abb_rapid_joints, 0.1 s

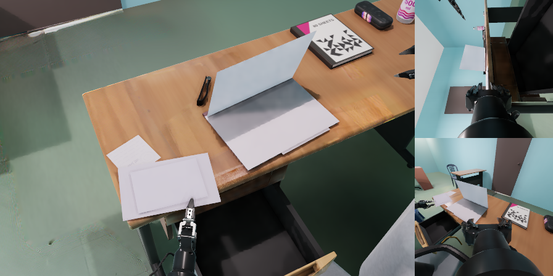R joints -132 51 110 122 49 -33 -51, 303 -456 195, 76 29 -58, 37 -93 3, 88. L joints 49 -29 30 -93 48 -11 -40, 454 133 6, 66 -76 0, 1 0 -100, 29. Camera 104 418 846, 44 -43 -79, -69 -72 0
T_ROB_R: MoveAbsJ [-131.8,51.5,110.2,121.9,49.5,-33.1,-51.3], vmax, fine, tool0;
T_ROB_R: g_MoveTo 87.8;
T_ROB_L: MoveAbsJ [48.8,-28.6,30.0,-93.1,47.9,-10.8,-40.1], vmax, fine, tool0;
T_ROB_L: g_MoveTo 29.2;

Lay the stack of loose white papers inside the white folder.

T_ROB_L: MoveAbsJ [48.8,-28.7,30.1,-93.1,48.0,-10.8,-40.1], vmax, fine, tool0;
T_ROB_L: g_MoveTo 29.7;
